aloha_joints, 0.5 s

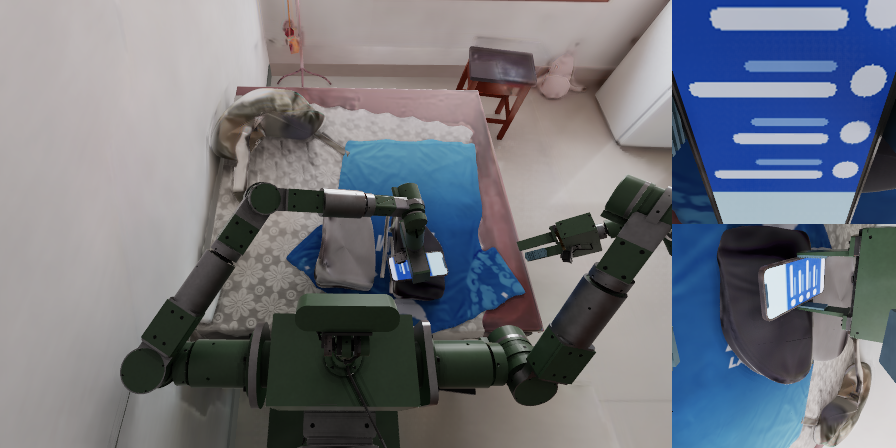R joints 55 76 -137 -102 -138 96 108, 275 -476 235, -3 79 -61, -4 61 79, 82. L joints 161 -121 -157 -59 58 -61 0, 293 -219 89, 3 -20 -98, 99 13 0, 78. Camera -115 30 1073, 48 -2 -88, 0 -100 2
[2.813, -2.119, -2.744, -1.026, 1.012, -1.063, 0.005, 0.90, 0.962, 1.326, -2.386, -1.772, -2.400, 1.671, 1.884, 0.95]

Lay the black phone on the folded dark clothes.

[2.854, -2.119, -2.764, -1.031, 1.073, -1.068, -0.021, 0.43, 0.962, 1.326, -2.386, -1.772, -2.400, 1.671, 1.884, 0.96]
